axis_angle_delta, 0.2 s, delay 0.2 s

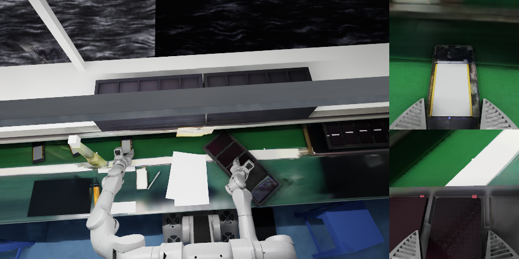R 464 -271 50, 53 -29 -80, -70 -68 -21, 86. L 597 455 7, 66 7 -74, 10 -99 0, 73. Camera 52 24 1540, 40 -1 -91, -5 -100 -1

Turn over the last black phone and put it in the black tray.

right position: 0.0 0.0 0.0; rotation: 0.36 0.90 0.24 0.1; gripper: 8.7
left position: 0.0 0.1 0.4; rotation: 0.42 0.67 -0.61 0.3; gripper: 6.5
